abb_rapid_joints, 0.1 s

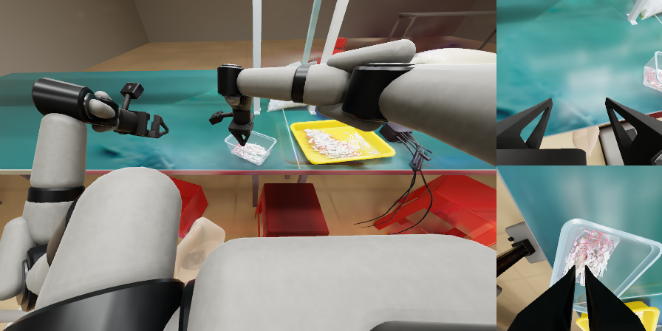R joints -78 -4 -68 -68 9 75 -67, 527 83 63, 1 0 -100, 97 -24 1, 14. L joints -3 49 38 -132 36 87 -33, 520 381 133, 69 -15 -70, -21 -98 0, 89. Torso joints 438. Base. Camera 63 63 424, 69 0 -72, -1 -100 -2
T_ROB_R: MoveAbsJ [-77.7,-4.2,-68.1,-68.1,9.1,75.3,-67.2], vmax, fine, tool0;
T_ROB_R: g_MoveTo 13.5;
T_ROB_L: MoveAbsJ [-2.9,48.9,38.4,-132.2,36.5,87.1,-33.4], vmax, fine, tool0;
T_ROB_L: g_MoveTo 89.0;
Set_torso [438.0];
Set_base [0.0,0.0,0.0];

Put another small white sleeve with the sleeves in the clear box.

T_ROB_R: MoveAbsJ [-82.5,3.2,-68.5,-74.8,11.5,74.7,-69.8], vmax, fine, tool0;
T_ROB_R: g_MoveTo 16.5;
